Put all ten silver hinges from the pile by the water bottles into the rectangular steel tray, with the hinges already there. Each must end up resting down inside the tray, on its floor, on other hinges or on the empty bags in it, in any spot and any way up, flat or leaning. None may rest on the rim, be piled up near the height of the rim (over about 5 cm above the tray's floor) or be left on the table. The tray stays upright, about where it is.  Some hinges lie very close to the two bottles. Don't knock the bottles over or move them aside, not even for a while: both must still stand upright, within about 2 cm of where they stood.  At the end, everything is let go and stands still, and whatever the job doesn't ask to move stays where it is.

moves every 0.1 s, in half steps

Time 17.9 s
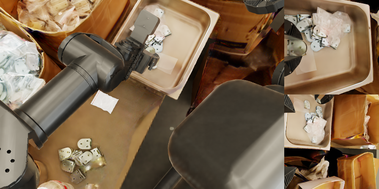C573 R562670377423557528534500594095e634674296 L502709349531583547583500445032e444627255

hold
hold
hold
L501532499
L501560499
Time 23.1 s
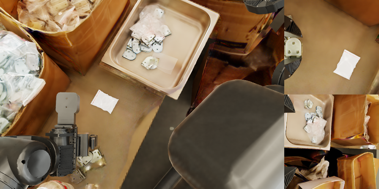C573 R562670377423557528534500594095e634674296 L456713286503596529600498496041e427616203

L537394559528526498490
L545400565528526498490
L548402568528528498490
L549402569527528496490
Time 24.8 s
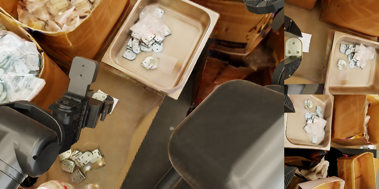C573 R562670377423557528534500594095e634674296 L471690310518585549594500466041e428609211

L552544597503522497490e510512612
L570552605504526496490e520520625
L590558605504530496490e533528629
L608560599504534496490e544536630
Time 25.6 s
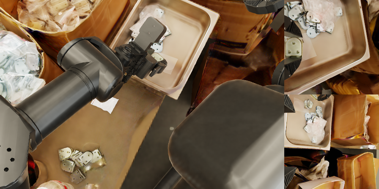C573 R562670377423557528534500594095e634674296 L511708345544579543570500428041e444619255

L555520520503512497490e529518536
L517512509e512508513
L500506503
L496504501
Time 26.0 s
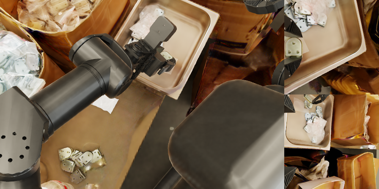C573 R562670377423557528534500594095e634674296 L516710347546578542567500426041e447621259

L497504500
L497504500
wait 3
L500530500
L500560500499502501490
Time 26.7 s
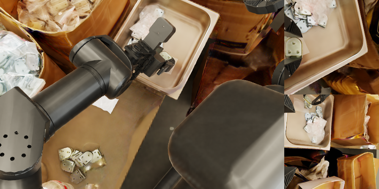C573 R562670377423557528534500594095e634674296 L515713347546578542567501426041e447623259

L500576494
L500550497e500554497
L500528497e496548493
L504508502499498496514
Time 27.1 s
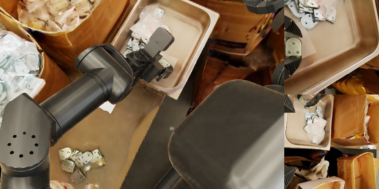C573 R562670377423557528534500594095e634674296 L516723347545579541567500425042e448631259

L503502503500498497508
L490454493494500506505
L485406481490502513500
L474380470488504522500e493410493
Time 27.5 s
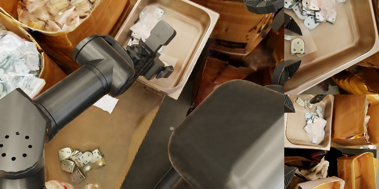C573 R562670377423557528534500594095e634674296 L513713343540585535567499425048e448623259

L464390451482506528500e502410493
L463396441480506528500
L457398441481506529500
L475438466490504518500
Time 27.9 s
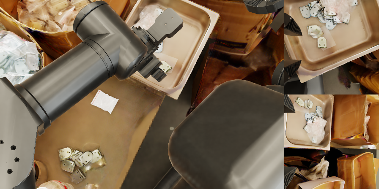C573 R562670377423557528534500594095e634674296 L505694331524595521564500423048e449606258

L494474494498500507500
L502498496
hold
hold
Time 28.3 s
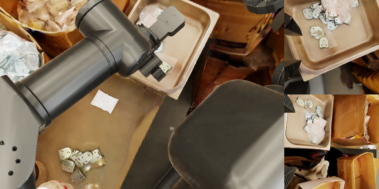C573 R562670377423557528534500594095e634674296 L505693331523595520564501423048e450603258

hold
L488512487498502504500e497498497
L452548449490502518500e495494491
L399590397478504535500e492490486
L359608347468504545500e489484480
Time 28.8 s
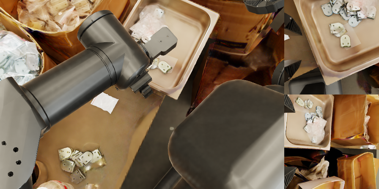C573 R562670377423557528534500594095e634674296 L492705317507599510562504422048e449602256

L334600315464504549500e486480474
L330578297459506547500e486480474
L347550306461506540500e488482476
L380526338468504530500e491484479
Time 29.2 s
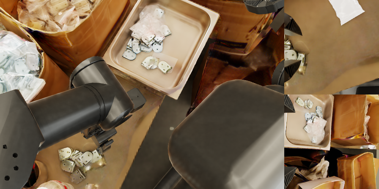C573 R562670377423557528534500594095e634674296 L460719279477596485558501419048e447598251

L427510395480502519500e493490487
L470502454491500508500e499496496
L495500489
hold
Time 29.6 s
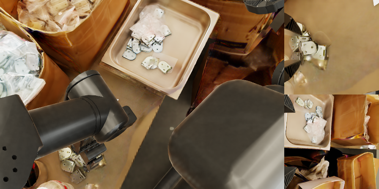C573 R562670377423557528534500594095e634674296 L454719270471593479558500418048e446597250

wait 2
L500506497
L500510497500496500500
L502512496e483532497
L501514499500496500500e480536497
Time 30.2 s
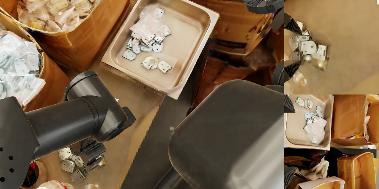C573 R562670377423557528534500594095e634674296 L453721269471593479559500419048e445600250

L507512502
L504510502
L501510501
L500512500
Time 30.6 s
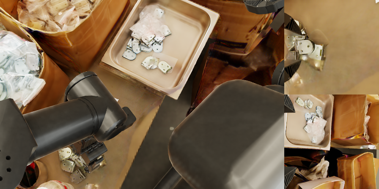C573 R562670377423557528534500594095e634674296 L454723270472593479560500420048e443603250

L500510500e493522501
L500512500e493524501
L503512503
L501508501
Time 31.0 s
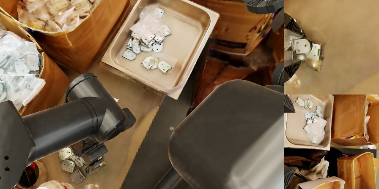C573 R562670377423557528534500594095e634674296 L454725269472593478560500420048e442606250

L500508503
L501512501
L500510500
L500510500
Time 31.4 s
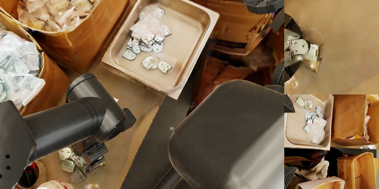C573 R562670377423557528534500594095e634674296 L454726270471593479560500420048e442607250

L500514500
L500514500
L500500500
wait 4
L499500499
L500496500
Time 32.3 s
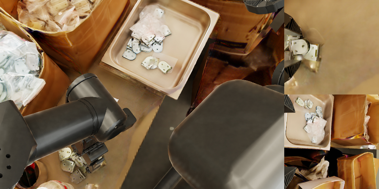C573 R562670377423557528534500594095e634674296 L454726270472593479560500420049e442607250

L500496500500500500472
L500498500500500500472
L501500499500500500478
L504502493497498500489
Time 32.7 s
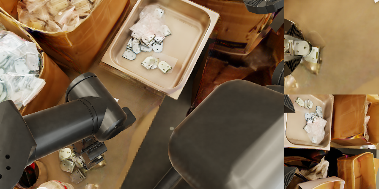C573 R562670377423557528534500594095e634674296 L454725270471593480560501420032e442606250

L504502493497498500489
L504502496499500499489
L504458496
L504414496
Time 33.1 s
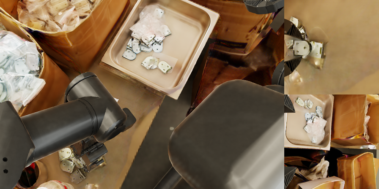C573 R562670377423557528534500594095e634674296 L454721269472593477561499420032e442603247

L511390529512502489490
L523390547522502476490
L534396564526500472490
L541402572526500472490
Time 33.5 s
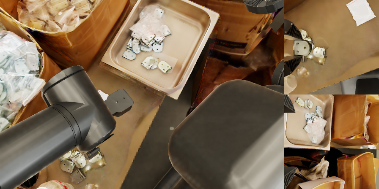C573 R562670377423557528534500594095e634674296 L460700278489599490560499420032e440590232

L544406574526500469490
L542404576526500469490
L523442547516500485490
L504478518506500497490
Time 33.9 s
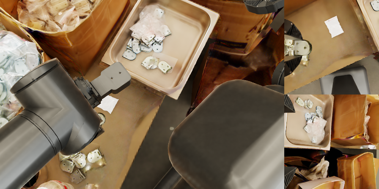C573 R562670377423557528534500594095e634674296 L467686289504600503560500420032e439586223

hold
hold
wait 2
L508506520504500499490e498506513
L532526569513498490490e495528541
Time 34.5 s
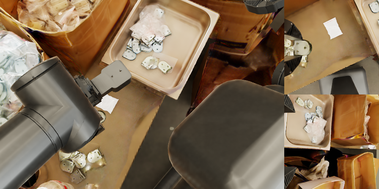C573 R562670377423557528534500594095e634674296 L468687293505600506561501420032e439588226

L565550626522494476490e493558576
L593568669529486467490e495588602
L606576689533476463490e505612609
L612576689533470463490e516626606
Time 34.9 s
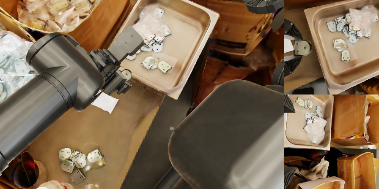C573 R562670377423557528534500594095e634674296 L486699328524592530571505429032e440604243

L600568668528466465490e525626590
L578554628519468471490e530606566
L548536576510478482490e522568537
L521514530503490492490e510528516
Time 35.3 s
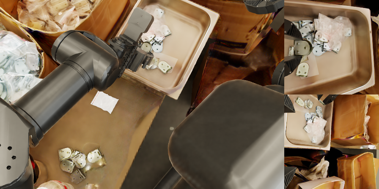C573 R562670377423557528534500594095e634674296 L499709350531583546583501444032e444622256

L507502507
hold
hold
hold
L503528500
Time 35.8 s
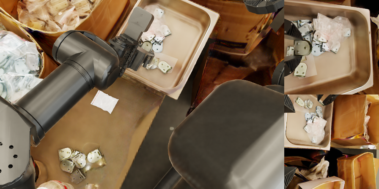C573 R562670377423557528534500594095e634674296 L499709351531583547583500444032e444623256

L503558500
L502576496
L500554494
L500530497e500534497
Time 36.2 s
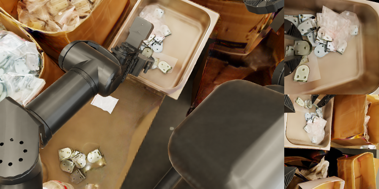C573 R562670377423557528534500594095e634674296 L499720351531583547583500444032e445630257

L499514499500500500514e497530494
L501506499500500497513
L492456489496504504511
L485410478490508510505
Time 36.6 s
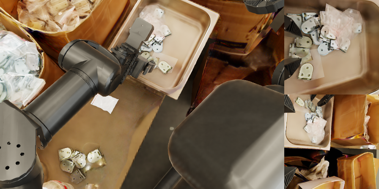C573 R562670377423557528534500594095e634674296 L499717348531585543582499443042e445628256

L472384468488516517500
L460394450483520522500
L453402440480520525500e507406487
L453402440480520525500e512412483
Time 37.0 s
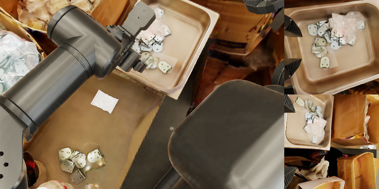C573 R562670377423557528534500594095e634674296 L491697337523594526573501432043e445610255

L474440464490512513500
L489476494500504506500
L497502497
L497502497
L497502497
L497502497
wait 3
L487510490498502504500e496498496
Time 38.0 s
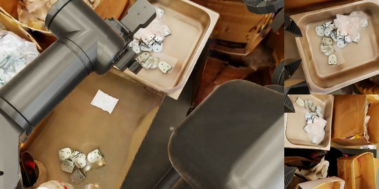C573 R562670377423557528534500594095e634674296 L489692334519595523570503429043e446604253

L458534462495504513500e488492481
L424562423492508521500e478484463
L399584383488512528500e469478444
L396592345484516527500e466478433
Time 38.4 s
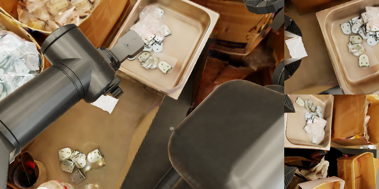C573 R562670377423557528534500594095e634674296 L473705317505598517564509424043e441601245

L412590318480516519500e466476424
L436578309477514511500e472478424
L466560320479512504500e477482430
L489542353484508498500e484488443
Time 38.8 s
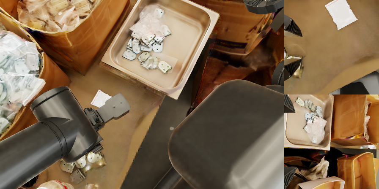C573 R562670377423557528534500594095e634674296 L462719281500600503556502417043e436597232

L502524410490506498500e491494464
L501508463e497498486
L500500494
hold
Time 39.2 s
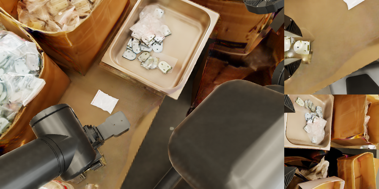C573 R562670377423557528534500594095e634674296 L462721273500600499554500416043e435597228

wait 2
L500508500501496499500
L500518500
L500536497
L501548499
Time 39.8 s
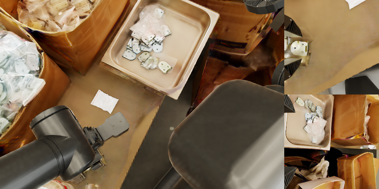C573 R562670377423557528534500594095e634674296 L462726273500600501555500417043e434600229

L503534497499498499477
L503514497500498500477
L501502501500500500482
L501502499499500499490
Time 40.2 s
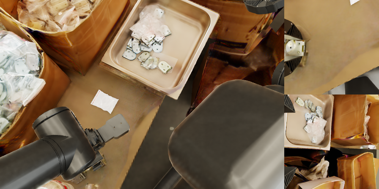C573 R562670377423557528534500594095e634674296 L462728273500600500556500417032e434602230

L500502500500500500490
L501502501500500500490
L500458500
L500414500
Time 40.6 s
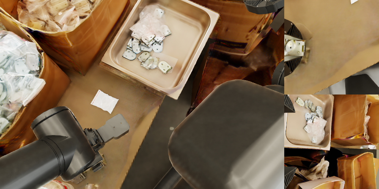C573 R562670377423557528534500594095e634674296 L462724272501600499556498417032e434599227

L509388530513500488490
L522388549520500475490
L527396563525500471490
L534402573525500471490
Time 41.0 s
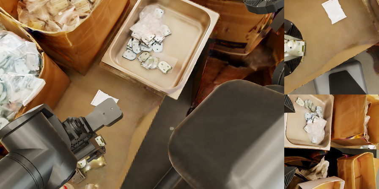C573 R562670377423557528534500594095e634674296 L468703281519598511556499417032e435591212

L535404577525500471490
L537402579523500469490
L520442547513500482490
L501480518507498496490
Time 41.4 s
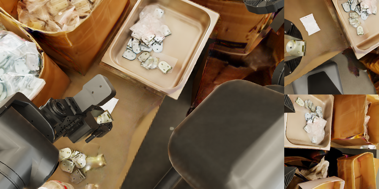C573 R562670377423557528534500594095e634674296 L473688292534591523555500417032e434591206

hold
hold
hold
hold
L503504514e498502516
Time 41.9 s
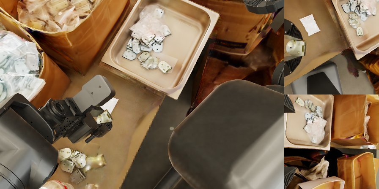C573 R562670377423557528534500594095e634674296 L473688293534591523556500417032e434592208

L507516548501498501490e496508551
L521532594506496500490e497524595
L548546631509494497490e501546629
L584556655511492492490e511572650
